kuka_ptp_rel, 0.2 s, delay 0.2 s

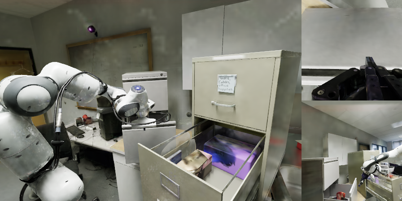R joints 0 -18 -7 -140 29 144 -62, 540 -17 346, 45 27 -85, -56 83 -3, 0. Camera -172 -552 744, 81 54 -23, 54 -84 -6

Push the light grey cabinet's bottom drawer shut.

PTP_REL {A1 2.59, A2 3.41, A3 -0.70, A4 2.70, A5 4.46, A6 0.89, A7 -2.03}
GRIP(0.0)
